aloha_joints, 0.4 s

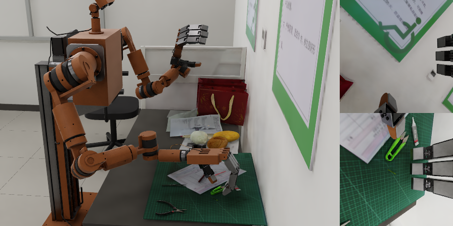R joints 118 -65 -136 -89 -58 47 80, 567 -324 37, 1 -2 -100, -53 85 -2, 47, tips -133 -51 133, -146 -105 131, -125 -134 129, -101 -159 116. L joints -113 -96 -158 96 -127 -122 -66, 460 401 409, 93 2 -38, 38 -2 92, 121, tips -131 38 143, -217 178 106, -191 209 105, -162 233 93. Camera 517 -1776 866, -10 93 -34, 99 10 0
[-1.971, -1.671, -2.749, 1.672, -2.212, -2.122, -1.155, 1.00, -0.131, 0.038, 0.143, -0.217, 0.178, 0.106, -0.191, 0.209, 0.105, -0.162, 0.233, 0.093, 2.061, -1.136, -2.366, -1.548, -1.021, 0.812, 1.403, 0.41, -0.133, -0.051, 0.133, -0.146, -0.105, 0.131, -0.125, -0.134, 0.129, -0.101, -0.159, 0.116]

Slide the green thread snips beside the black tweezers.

[-1.974, -1.661, -2.750, 1.667, -2.213, -2.122, -1.157, 1.00, -0.132, 0.038, 0.143, -0.216, 0.178, 0.107, -0.191, 0.208, 0.106, -0.162, 0.233, 0.093, 2.073, -1.125, -2.371, -1.537, -1.015, 0.784, 1.420, 0.41, -0.133, -0.052, 0.132, -0.147, -0.106, 0.131, -0.124, -0.134, 0.129, -0.101, -0.159, 0.116]
